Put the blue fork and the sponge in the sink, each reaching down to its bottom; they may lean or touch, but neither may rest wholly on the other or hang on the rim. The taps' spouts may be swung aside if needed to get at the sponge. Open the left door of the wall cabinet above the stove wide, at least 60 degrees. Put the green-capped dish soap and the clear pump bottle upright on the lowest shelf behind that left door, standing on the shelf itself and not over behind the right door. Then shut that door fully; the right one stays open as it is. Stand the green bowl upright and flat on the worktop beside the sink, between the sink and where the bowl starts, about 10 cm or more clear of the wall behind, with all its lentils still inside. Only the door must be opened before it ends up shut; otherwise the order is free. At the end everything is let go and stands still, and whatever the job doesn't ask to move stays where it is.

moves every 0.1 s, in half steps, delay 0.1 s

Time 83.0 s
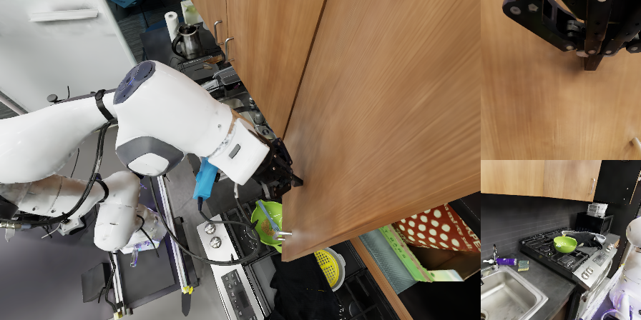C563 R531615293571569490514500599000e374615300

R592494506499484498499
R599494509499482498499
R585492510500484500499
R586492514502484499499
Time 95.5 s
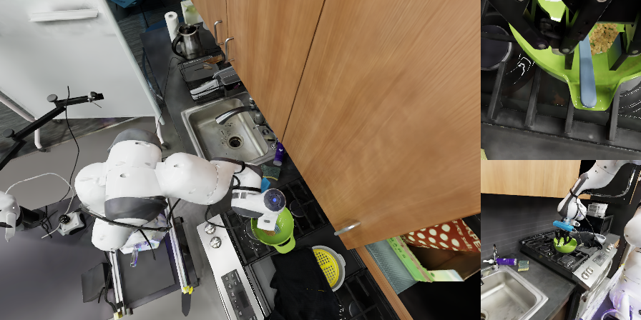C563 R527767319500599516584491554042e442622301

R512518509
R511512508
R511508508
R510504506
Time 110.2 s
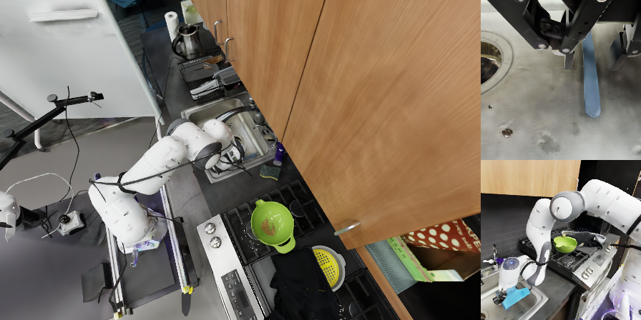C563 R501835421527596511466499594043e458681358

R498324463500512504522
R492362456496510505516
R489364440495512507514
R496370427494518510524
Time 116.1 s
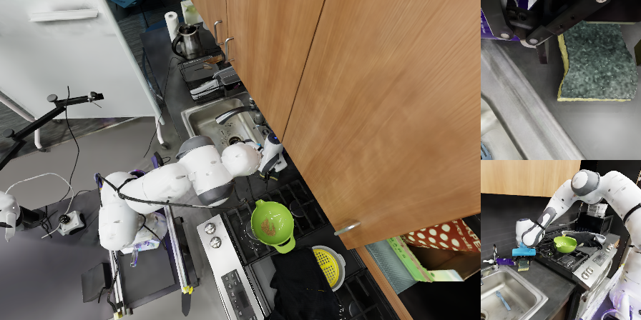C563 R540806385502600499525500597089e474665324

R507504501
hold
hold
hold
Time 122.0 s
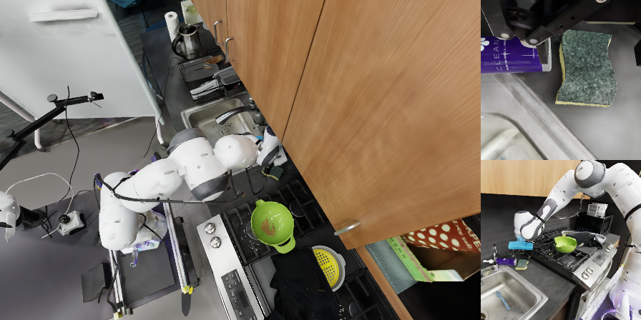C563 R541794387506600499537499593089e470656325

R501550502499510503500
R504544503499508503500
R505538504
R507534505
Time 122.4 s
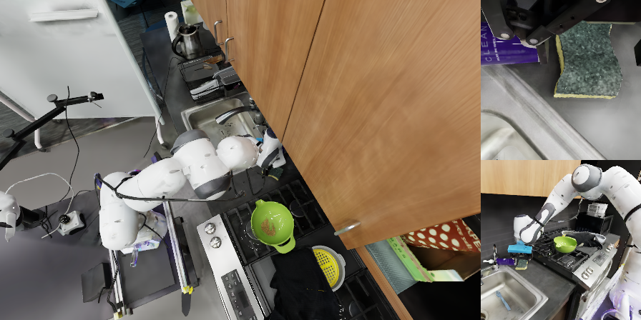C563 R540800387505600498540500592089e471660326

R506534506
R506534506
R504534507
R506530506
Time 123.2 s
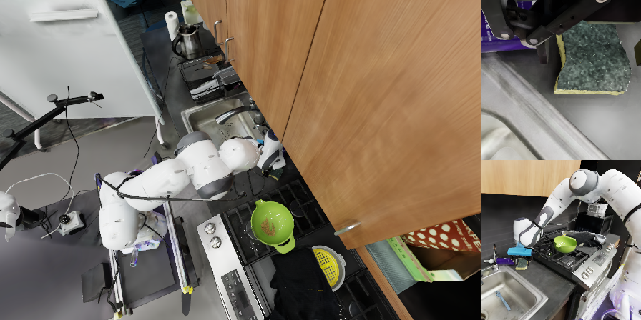C563 R541805387504600497540501591089e472664327

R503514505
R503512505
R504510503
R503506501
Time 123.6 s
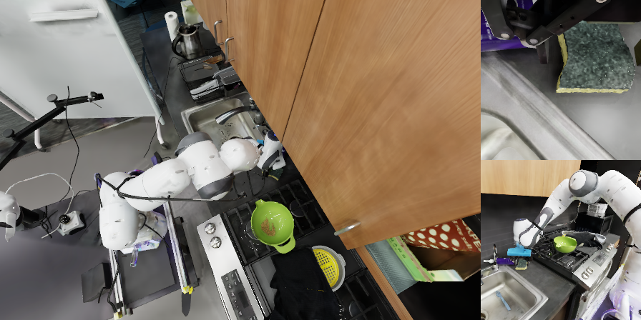C563 R541806388504600498542500591089e473665327

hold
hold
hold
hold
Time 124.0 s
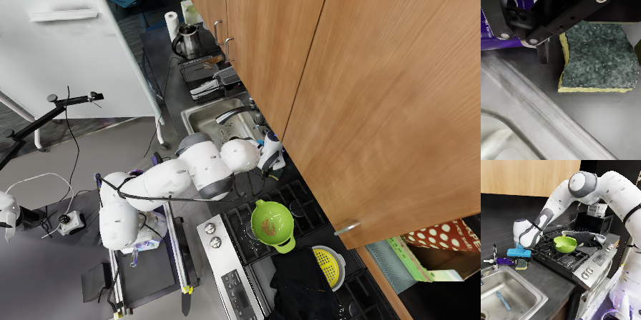C563 R541807388504600498542500591089e473666328

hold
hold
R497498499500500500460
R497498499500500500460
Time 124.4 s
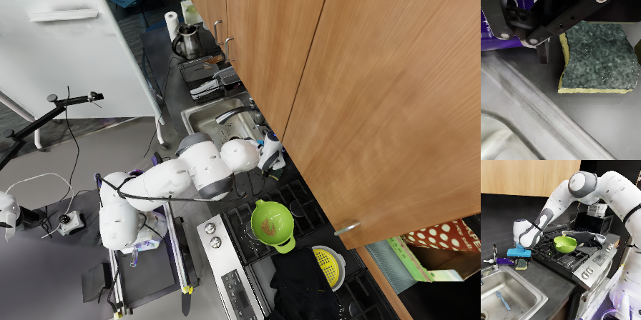C563 R542807388505600498542500591087e473666328

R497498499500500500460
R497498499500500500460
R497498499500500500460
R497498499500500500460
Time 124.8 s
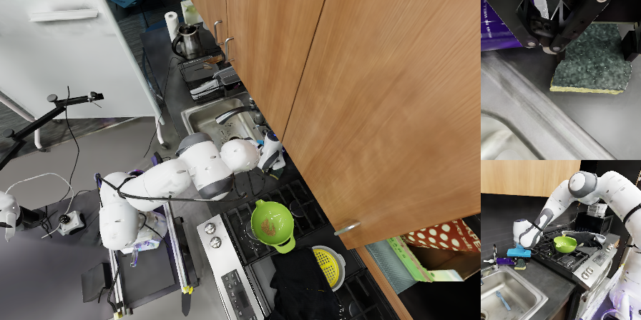C563 R542807388505600498542500591053e473666328

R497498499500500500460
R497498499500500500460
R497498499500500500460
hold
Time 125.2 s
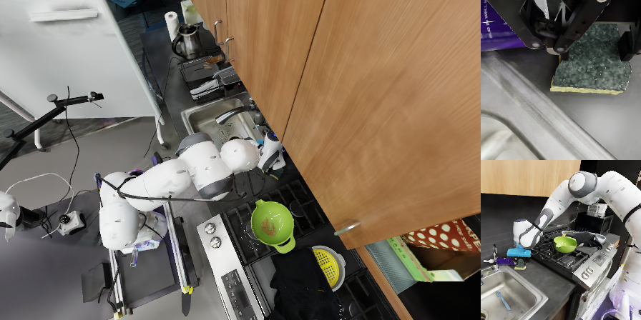C563 R542807388505600498542500591050e473665327

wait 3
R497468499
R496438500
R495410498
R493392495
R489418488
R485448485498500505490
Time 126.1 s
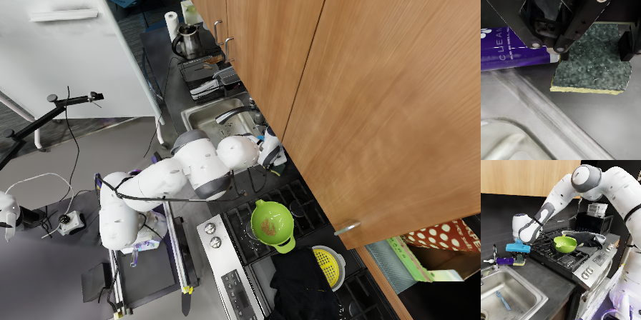C563 R543796390507600499541498591050e471660326

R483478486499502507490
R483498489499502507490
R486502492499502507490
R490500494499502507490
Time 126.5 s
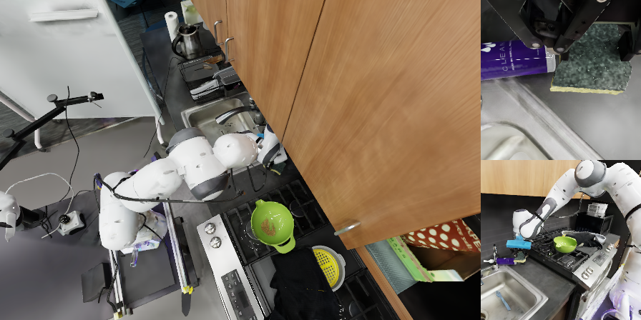C563 R542792388507600498541499591050e469655325

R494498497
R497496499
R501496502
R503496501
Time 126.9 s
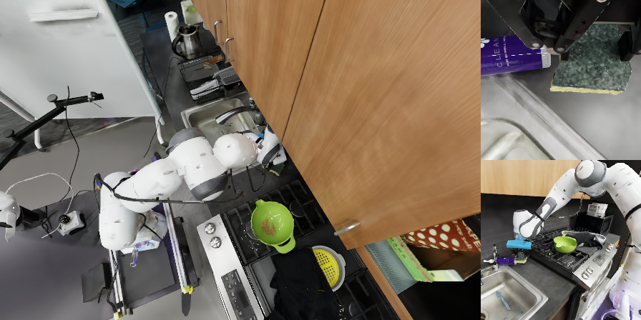C563 R541792388505600498543500590050e469655324

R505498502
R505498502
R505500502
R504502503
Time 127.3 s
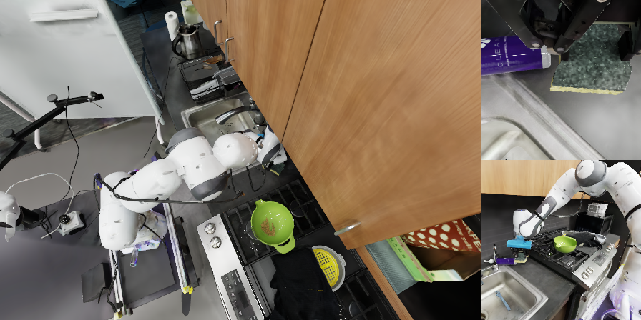C563 R541791388504600498542500591050e469655324

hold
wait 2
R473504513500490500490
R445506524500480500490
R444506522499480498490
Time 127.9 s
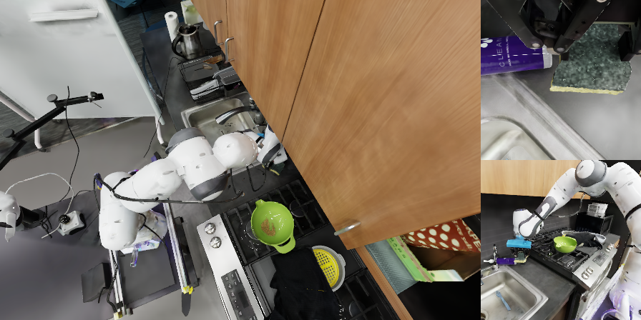C563 R540791389504600498540500592050e469655325

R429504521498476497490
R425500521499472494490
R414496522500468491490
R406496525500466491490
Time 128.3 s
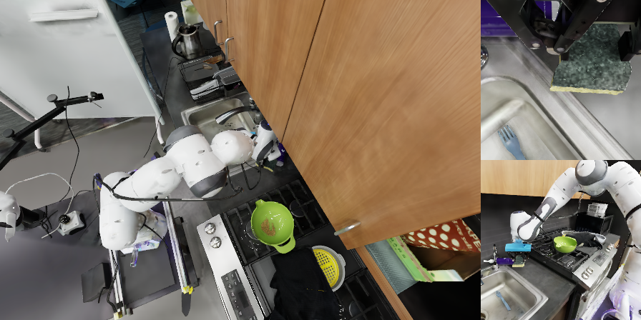C563 R530793394502600498529501596050e468653326

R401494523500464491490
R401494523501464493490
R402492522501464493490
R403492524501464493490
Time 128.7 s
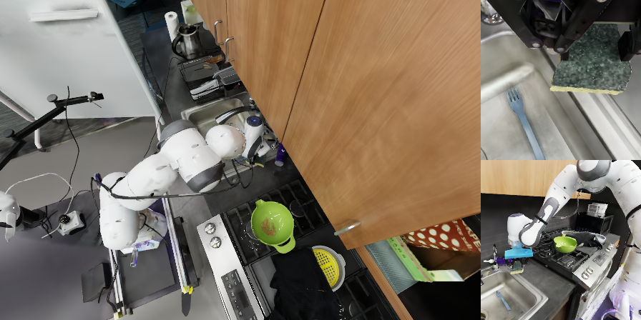C563 R516794399504600499513501599050e465650329

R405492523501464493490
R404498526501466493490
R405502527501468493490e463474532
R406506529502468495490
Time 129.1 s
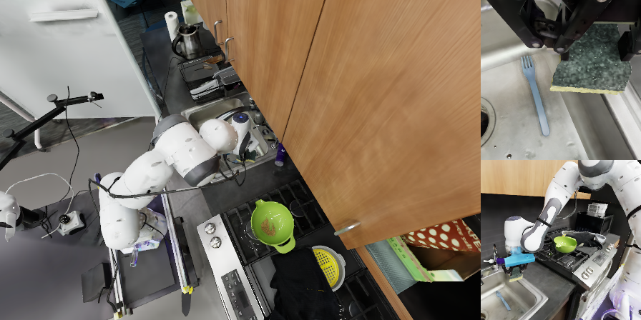C563 R502795404504600499497502600050e461647332

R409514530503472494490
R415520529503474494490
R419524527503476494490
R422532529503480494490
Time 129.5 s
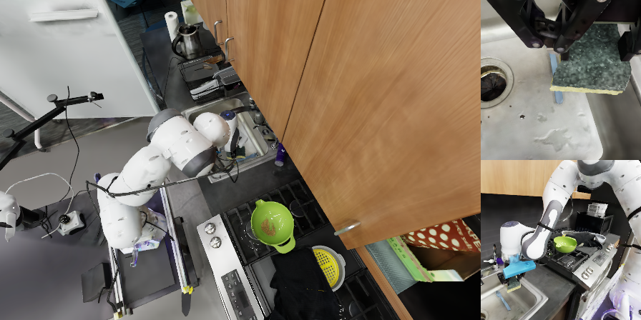C563 R488797409504600499482502598050e458647337

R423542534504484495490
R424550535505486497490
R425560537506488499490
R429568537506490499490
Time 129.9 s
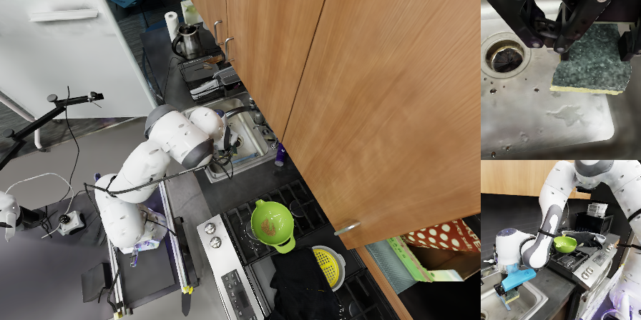C563 R476802414505600499472502596050e456649343

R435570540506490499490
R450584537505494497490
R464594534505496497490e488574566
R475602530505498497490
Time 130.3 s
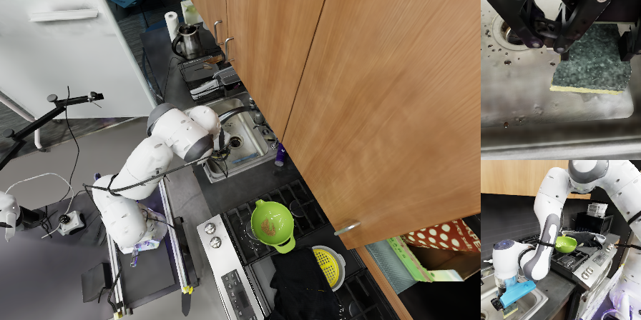C563 R466811418503600499467502594050e454655350

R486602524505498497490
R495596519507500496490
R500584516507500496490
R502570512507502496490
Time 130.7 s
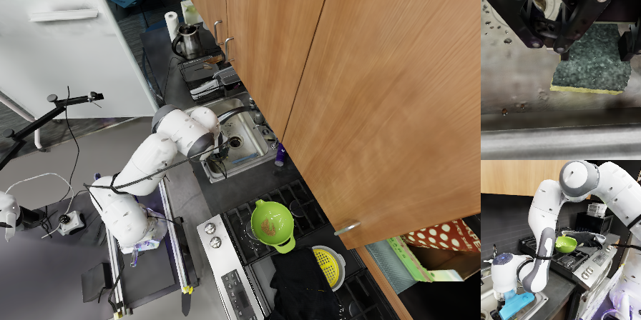C563 R464824419503600499466502594050e454664357

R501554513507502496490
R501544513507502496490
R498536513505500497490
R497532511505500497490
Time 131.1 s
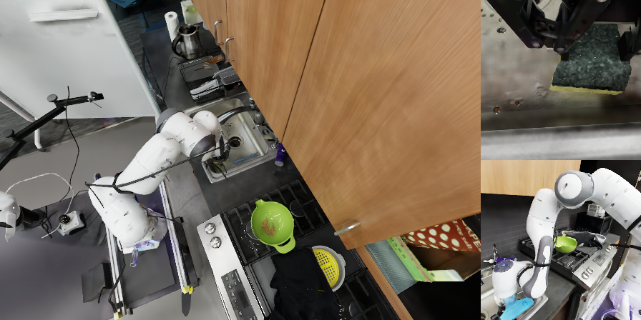C563 R464831420504600500466502594050e454671359

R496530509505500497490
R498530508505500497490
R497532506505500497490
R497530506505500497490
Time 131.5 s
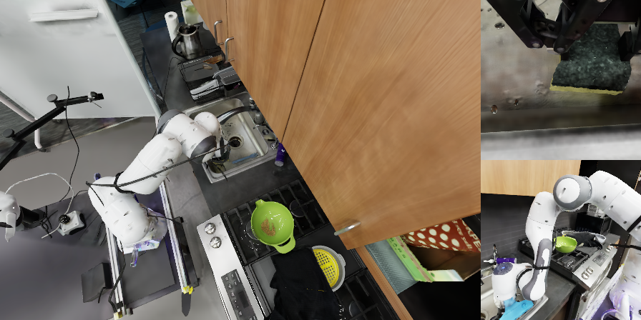C563 R465834420503600499466502594050e454674360

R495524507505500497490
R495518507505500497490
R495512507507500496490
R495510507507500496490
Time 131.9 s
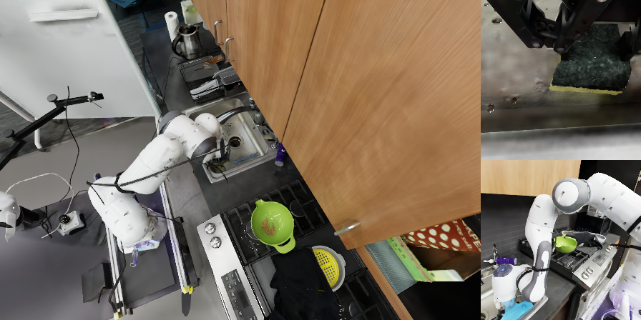C563 R465836420503600499466502594050e454676360

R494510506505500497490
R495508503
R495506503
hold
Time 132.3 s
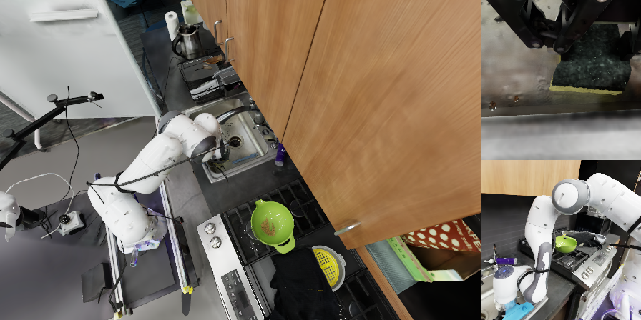C563 R464837421504600501466500594050e454677361

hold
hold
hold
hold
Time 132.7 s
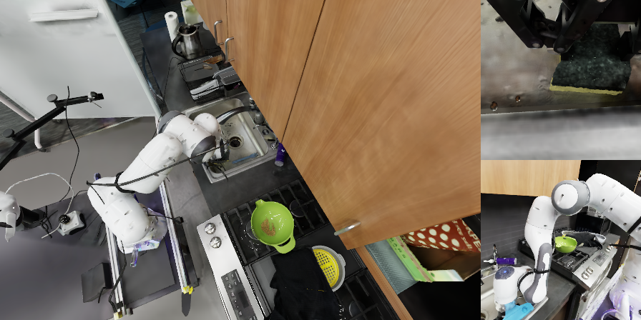C563 R464837421505600502466500594050e454677361

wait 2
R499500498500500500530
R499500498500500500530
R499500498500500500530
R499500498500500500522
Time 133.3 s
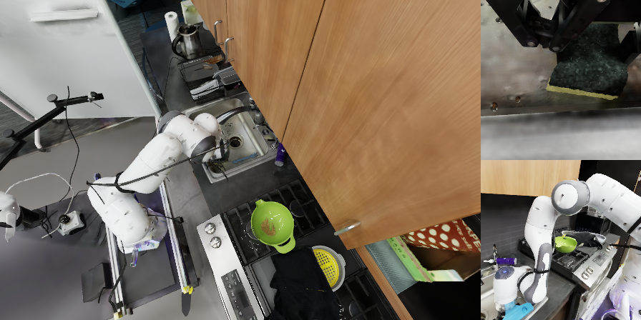C563 R464837421505600502466500594057e454677361

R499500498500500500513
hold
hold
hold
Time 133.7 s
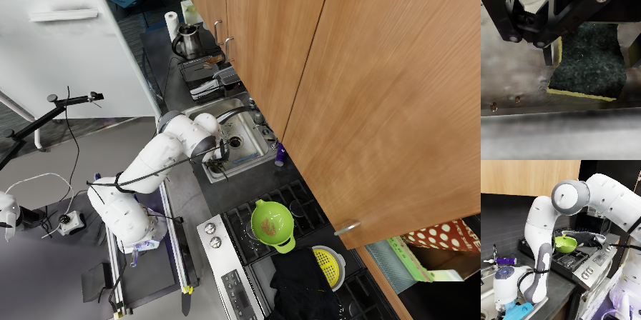C563 R464837421505600502466500594079e454676361

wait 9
R499464498
R502428499
R506386478498498501500
R511352457497494502500
R518344417492490502491
R514380419490490503491
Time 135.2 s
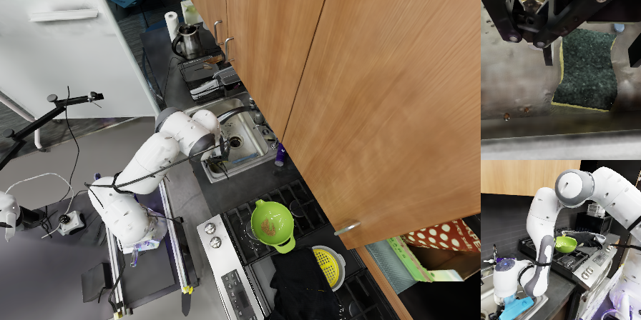C563 R465826421505600504466498594078e454668358

R516388397489486504493
R515392387487484505494
R518384376485480506494
R523374368485480506489
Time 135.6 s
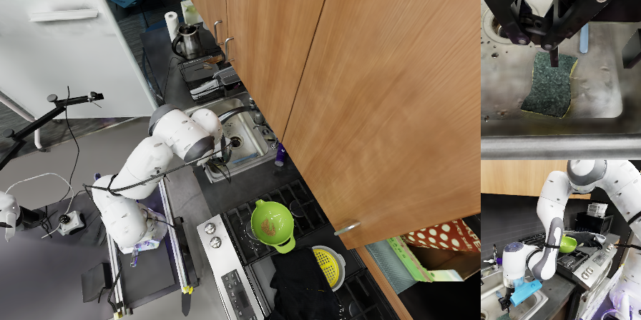C563 R469812409504600501461501592066e455653347

R515400398489484504495
R514398396489484504500
R515398391489482504494
R521388381487478505494
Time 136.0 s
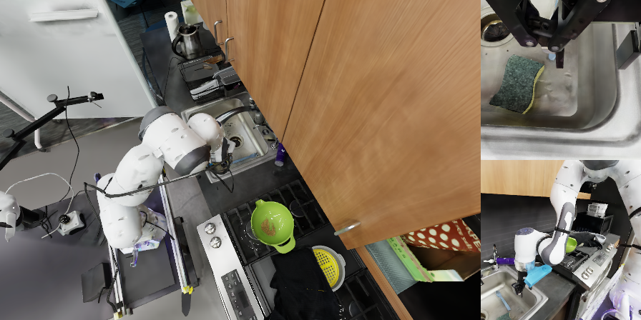C563 R474799395503600498456503590058e454640333

R537382368487476505489e422396401
R527408396490482503494
R528410393489480501494
R520420404490480503500
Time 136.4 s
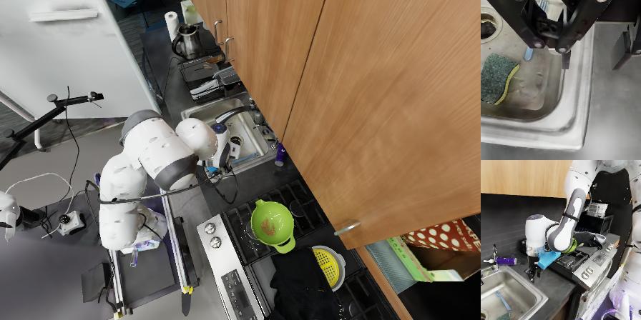C563 R480786380502600495449506586046e448629321

R523424405490478503500
R530428406492478502500
R522442424492482502500
R523446426495482503500
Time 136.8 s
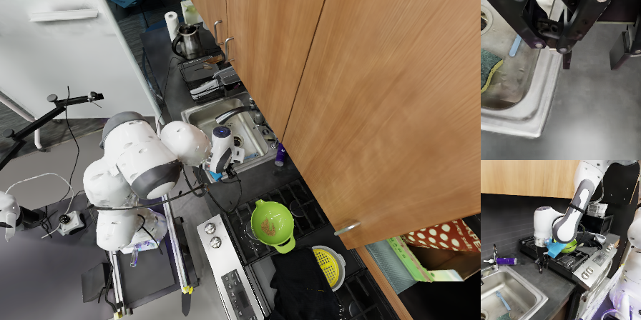C563 R485777368502600492442507581046e441623314

R525446425495482503500
R531444419495480503500
R526452431495482503500
R529452429495482503500
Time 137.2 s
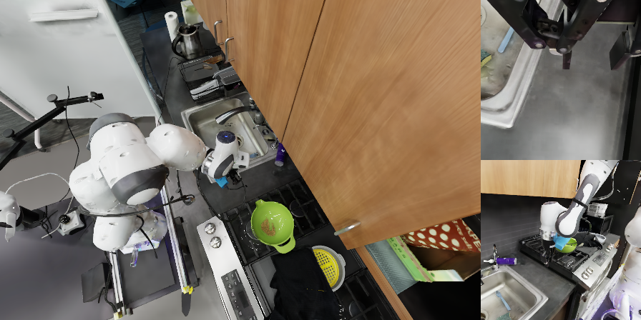C563 R489773359503600492438508578046e435619311

R531454428495480503500
R536452421495478503500
R528458434495480503500
R528460432496480505500
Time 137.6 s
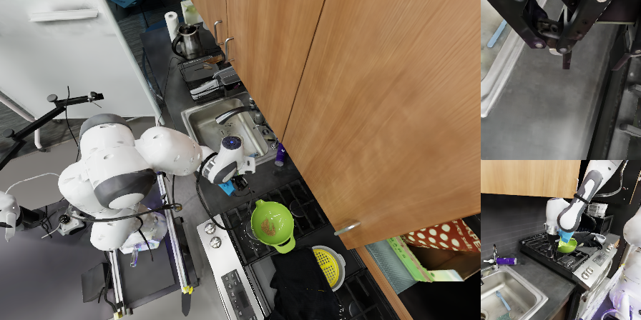C563 R496767348504600491432509572046e430617308

R532460430496480505500
R539458421496478505500
R532462434497482504500
R537460434497482504500
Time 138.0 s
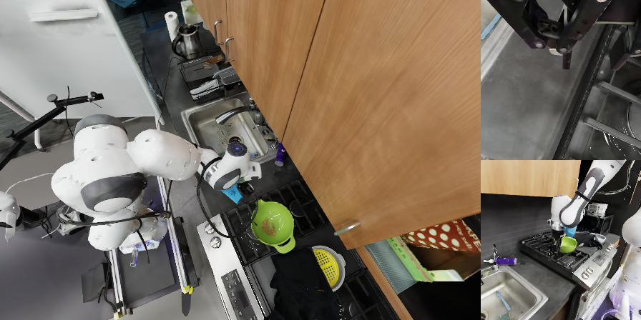C563 R501763338504599490426510567046e427615306

R539460435498480505500
R541460434498480505500
R541462438498480505500
R534466447498482505500
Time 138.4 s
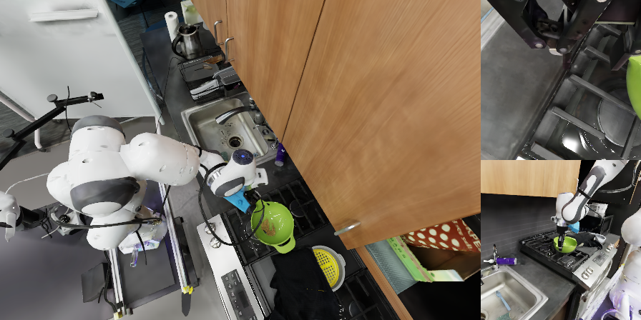C563 R507759329505599490422511561046e425614305

R528470459498484505500
R521472468498488505500
R518474474498490505500
R513476479500490504500
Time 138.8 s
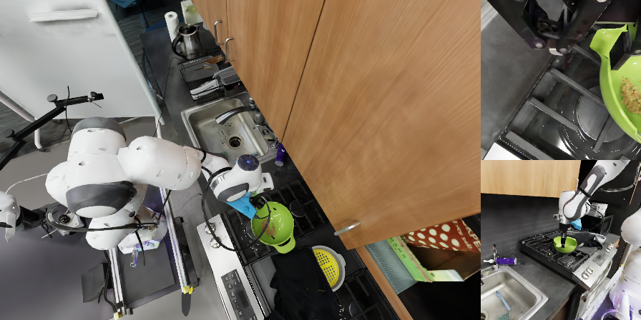C563 R512757323506599489419511557046e424614304

R512478480501490506500
R512480480501490506500
R512480480501492506500
R510480481500492504500
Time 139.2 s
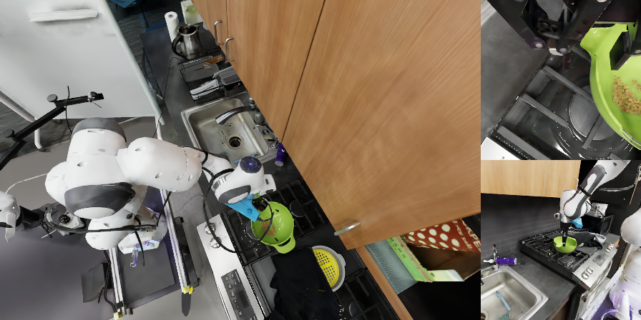C563 R513756320506599489417511555046e424614303

R507482487500492504500
R504484491501494506500
R502484495501494506500
R502484495501494506500
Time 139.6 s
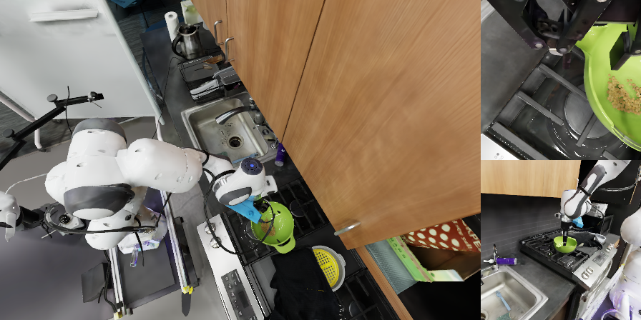C563 R514755319506599489417511554046e424614303

R502486495500494504500
R502486495500496504500
R501488497
R500490500
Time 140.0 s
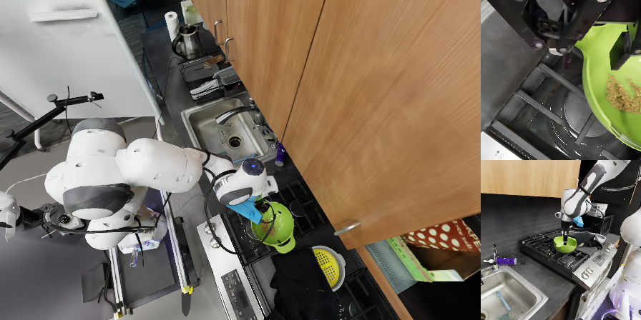C563 R514754318505599489416510554046e424614303

R499494503
R497498504
hold
hold
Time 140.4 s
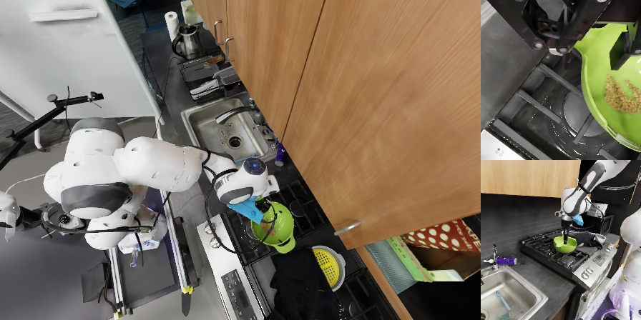C563 R515753318504599489415509552046e423614303

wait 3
R499522498
R498540497
R498552497503498501500
R503550496
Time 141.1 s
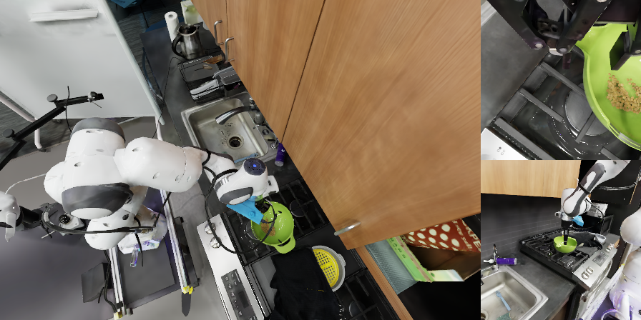C563 R514754318503599489415509552046e424614303

R507548496
R510544497
R510540497
R511538499500502496500
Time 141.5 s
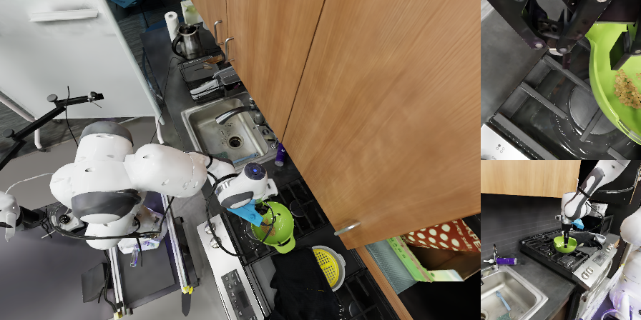C563 R513760317502600490414507551046e428616301

R512536500500504496500
R512534500499504494500
R514534501499504494500
R513528502
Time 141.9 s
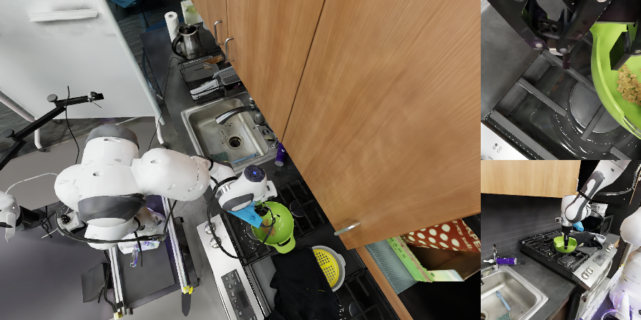C563 R513763317502599490414507551046e431617300

R512524505
R513518507
R513514507
R513512507
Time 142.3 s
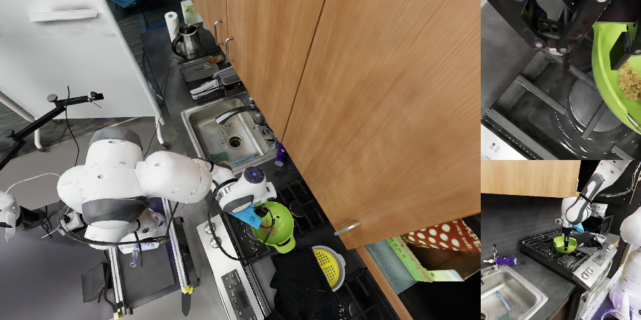C563 R513765316502599490415507551046e433617299

R513512507
R511512508
R507508505
R506504503
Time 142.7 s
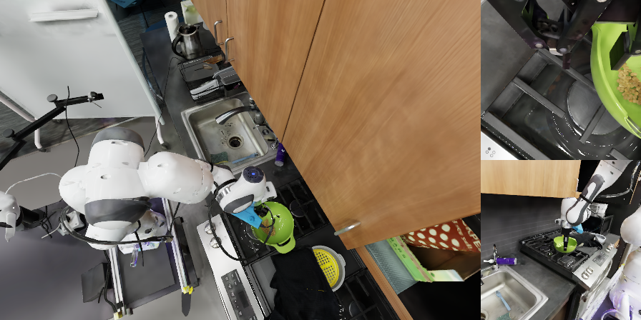C563 R514766316504599489415509552046e434618299

hold
hold
hold
hold
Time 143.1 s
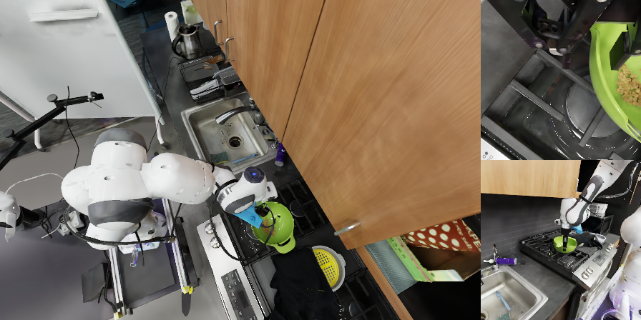C563 R515766317504599490415509552046e435618299

hold
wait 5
R497498499500498500460
R497498499500498500460
R497498499500498500460
